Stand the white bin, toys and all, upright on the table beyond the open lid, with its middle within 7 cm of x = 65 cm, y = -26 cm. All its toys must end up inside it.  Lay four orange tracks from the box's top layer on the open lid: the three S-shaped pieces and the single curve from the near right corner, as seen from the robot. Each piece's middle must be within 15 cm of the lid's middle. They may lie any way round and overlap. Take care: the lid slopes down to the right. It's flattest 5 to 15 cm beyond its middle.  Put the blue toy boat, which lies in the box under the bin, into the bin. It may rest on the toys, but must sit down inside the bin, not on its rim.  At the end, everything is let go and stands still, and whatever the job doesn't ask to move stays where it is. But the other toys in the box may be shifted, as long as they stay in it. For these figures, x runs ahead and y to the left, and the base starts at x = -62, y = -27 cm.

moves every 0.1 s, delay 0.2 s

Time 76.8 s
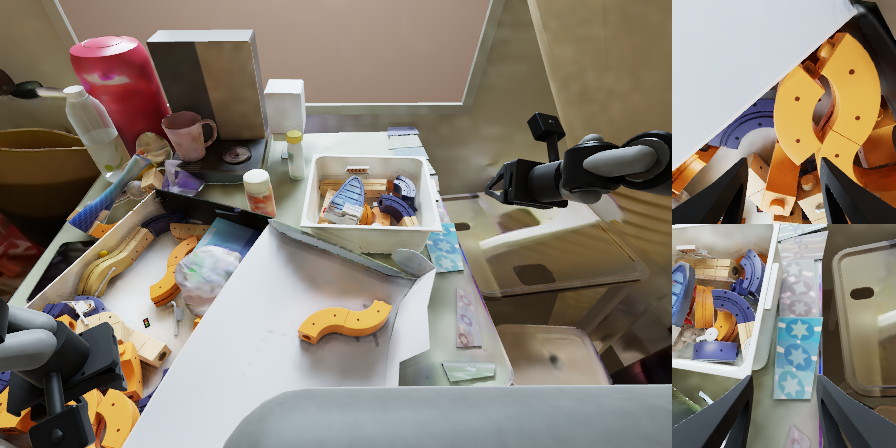C546 R575597368475571566596524510040e606509272 L424622287504600494416500446045e420507237

hold
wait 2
L500507498
L499516496500501500500
L499521495499502500500
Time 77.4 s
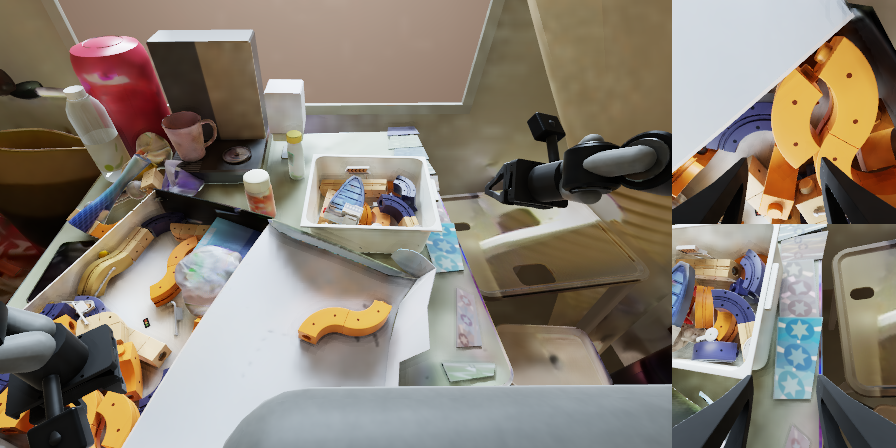C546 R575597368475571566596524510040e606509272 L424623287505600493415501447045e420507238

L499519496
L499516499
L499513498
L499508499
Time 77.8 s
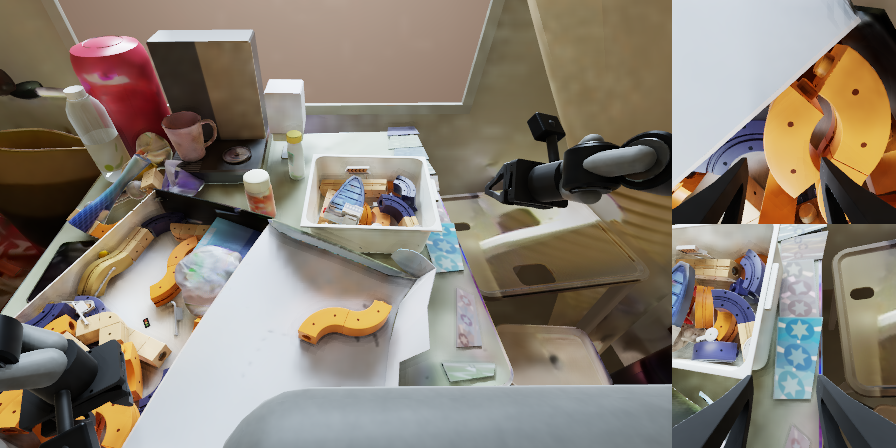C546 R575597368475571566596524510040e606509272 L423631285505600492415501448045e419509243

L500506500
L499507501e496505501
L499507500e496506502
L500506499
